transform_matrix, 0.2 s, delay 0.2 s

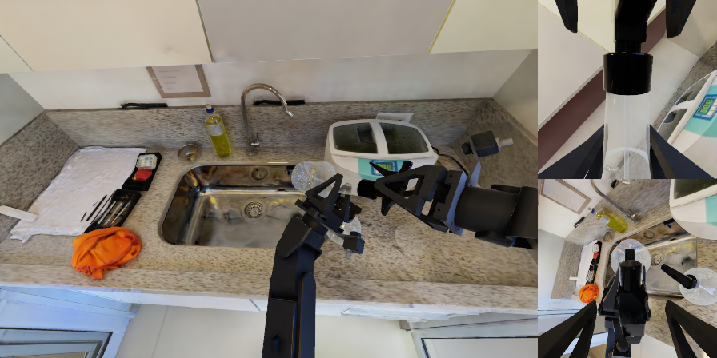R 523 151 300, 60 64 -48, 13 -67 -73, 69. L 576 213 249, 70 -56 45, 0 -62 -78, 36. Camera 315 324 596, 62 9 -78, 6 -100 -7
right matrix: 0.791 0.131 0.598 0.523 -0.371 -0.674 0.639 0.151 0.487 -0.727 -0.485 0.300; gripper: 0.069
left matrix: -0.713 0.002 0.701 0.576 -0.549 -0.624 -0.556 0.213 0.437 -0.782 0.446 0.249; gripper: 0.036

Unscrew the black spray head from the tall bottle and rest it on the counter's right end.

right matrix: 0.793 0.130 0.596 0.522 -0.369 -0.675 0.639 0.151 0.486 -0.726 -0.487 0.299; gripper: 0.029
left matrix: -0.713 0.002 0.701 0.576 -0.549 -0.624 -0.556 0.213 0.436 -0.782 0.446 0.249; gripper: 0.000
